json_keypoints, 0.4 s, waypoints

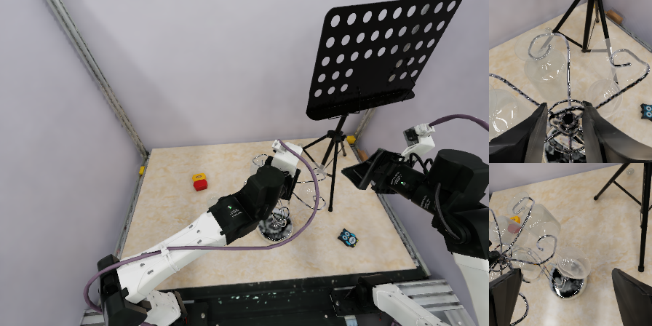R 251 -245 402, 91 27 -32, 12 -90 -41, 86. L 288 -65 358, 78 -59 -20, -60 -80 2, 33. Camera -60 75 845, 64 -3 -77, -7 -100 -2
{"right": {"points": [142.0, -277.5, 440.2, 244.3, -197.2, 423.3, 257.5, -292.7, 379.9]}, "left": {"points": [194.8, 6.1, 381.7, 272.5, -86.2, 358.7, 304.5, -43.8, 357.8]}}

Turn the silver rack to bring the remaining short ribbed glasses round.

{"right": {"points": [142.0, -277.5, 440.3, 244.4, -197.3, 423.5, 257.5, -292.7, 380.1]}, "left": {"points": [191.7, -20.3, 378.7, 298.4, -75.8, 359.6, 311.0, -36.0, 359.8]}}
